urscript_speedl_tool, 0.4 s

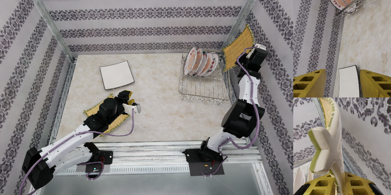R 536 671 638, 34 37 86, 88 18 -43, 8. L -89 728 419, 53 31 79, 15 88 -44, 41. Camera 952, -1 87 49, 100 1 0

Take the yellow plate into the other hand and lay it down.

speedl(in_tool([0.039, -0.008, -0.020, 0.02, 0.00, 0.00]), a=5) # right
rq_move(255) # right
speedl(in_tool([0.062, 0.026, 0.037, 0.00, 0.18, 0.28]), a=5) # left
rq_move(141) # left
